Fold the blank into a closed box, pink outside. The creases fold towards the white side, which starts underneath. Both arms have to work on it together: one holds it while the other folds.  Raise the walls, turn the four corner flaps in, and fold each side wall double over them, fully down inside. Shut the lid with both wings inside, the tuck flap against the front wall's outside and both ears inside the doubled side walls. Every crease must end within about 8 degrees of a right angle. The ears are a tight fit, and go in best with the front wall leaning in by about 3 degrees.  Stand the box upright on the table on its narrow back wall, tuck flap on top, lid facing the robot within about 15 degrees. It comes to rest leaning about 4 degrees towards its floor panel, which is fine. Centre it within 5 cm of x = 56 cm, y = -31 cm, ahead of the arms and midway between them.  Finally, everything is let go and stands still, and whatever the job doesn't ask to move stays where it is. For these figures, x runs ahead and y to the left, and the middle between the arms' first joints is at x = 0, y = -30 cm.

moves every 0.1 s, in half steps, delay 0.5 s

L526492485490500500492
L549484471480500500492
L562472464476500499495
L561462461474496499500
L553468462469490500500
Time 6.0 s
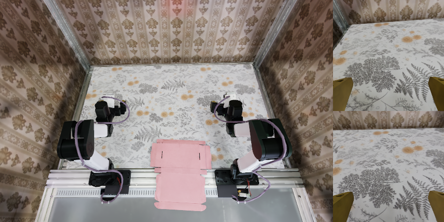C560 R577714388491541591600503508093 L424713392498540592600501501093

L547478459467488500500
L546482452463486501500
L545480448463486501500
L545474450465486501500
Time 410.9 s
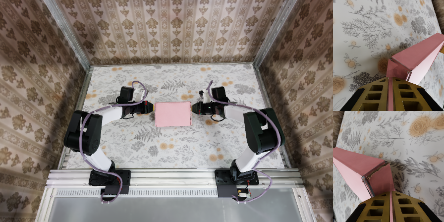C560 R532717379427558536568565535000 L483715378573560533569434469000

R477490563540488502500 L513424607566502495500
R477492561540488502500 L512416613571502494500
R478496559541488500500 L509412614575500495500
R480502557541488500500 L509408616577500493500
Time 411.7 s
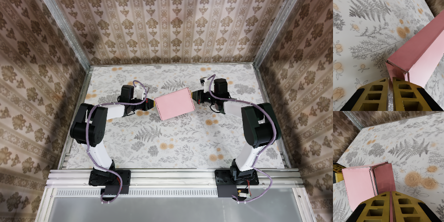C560 R532705399426538555567549557000 L484717390574552543567442453000

R482530547535490497500 L504398609581496494500
R485536546534492495500 L505396607581496494500
R483540542530492494500 L502396602579496494500
R483542535526492495500 L501396594577496493500
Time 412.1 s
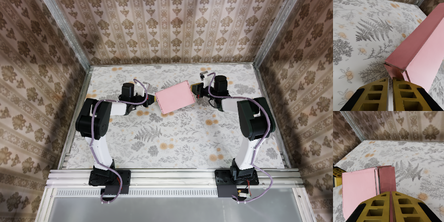C560 R531701409425525561566535566000 L484716400575543550566452443000

R482546519515490495500 L499396573567496493500
R483552513511492494500 L499398565562496494500
R484558509507492495500 L500402561558496494500
R483564511505492495500 L497406563557494493500
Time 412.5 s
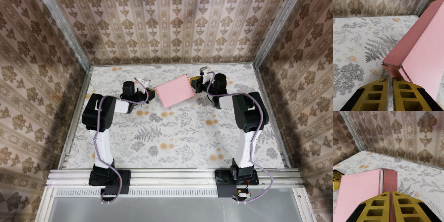C560 R531698419425511565566520572000 L485716411576532557566464434000

R485570503497492493500 L498410551550494494500
R484572501495492493500 L497410546548494493500
R483572503495492493500 L497410546548494493500
R488570510499494494500 L491418553546492495500
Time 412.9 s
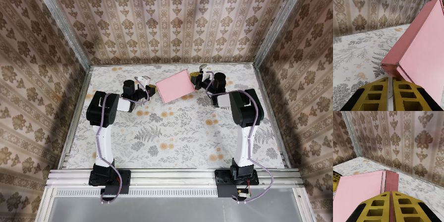C560 R531695424425502566566509575000 L485714417576524560565473429000

R507562518 L473444552533484497500
R518554522501508496500 L463460554527478497500
R521550525501510496500 L461462553525476497500
R522550523499510496500 L461460553525476497500
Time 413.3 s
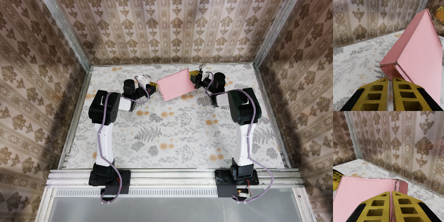C560 R528696424422499562562505578000 L489710418580515558560481423000

R522554521497512495500 L459458551523476497500
R523556517495512495500 L457456549521476496500
R523558517493512494500 L457458549521476496500
R525560517493512494500 L458458547521474496500
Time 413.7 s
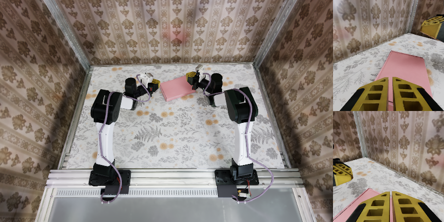C560 R525697424419497559559503581000 L491708419582510556557486419000

R525560517491512494500 L458460547519474498500
R520552514493510496500 L459464543517476497500
R518532512495510497500 L464474538513478498500
R516514511498508500500 L471484531506480499500
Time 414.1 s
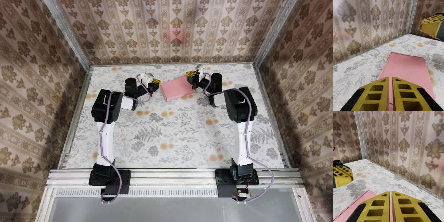C560 R525696425419496559559501581000 L491708420582509556557487419000

R514502509500506500500 L482498519502484498500
R509502504 L491504513498490500500
R504502501 L494504507498494500500
L500506502
